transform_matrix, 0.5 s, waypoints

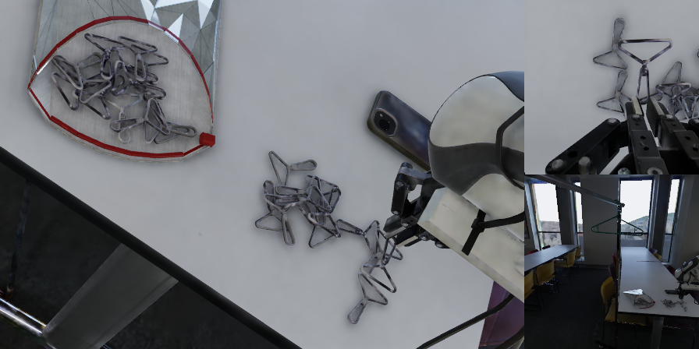R 534 -369 83, 5 -2 -100, 63 78 1, 12. Camera 302 210 696, 38 -52 -76, -22 -85 47
matrix: -0.774 0.631 0.046 0.534 0.631 0.776 -0.020 -0.369 -0.048 0.013 -0.999 0.083; gripper: 0.012

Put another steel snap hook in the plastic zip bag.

matrix: -0.358 0.895 0.265 0.650 0.922 0.384 -0.055 -0.192 -0.151 0.225 -0.963 0.085; gripper: 0.000
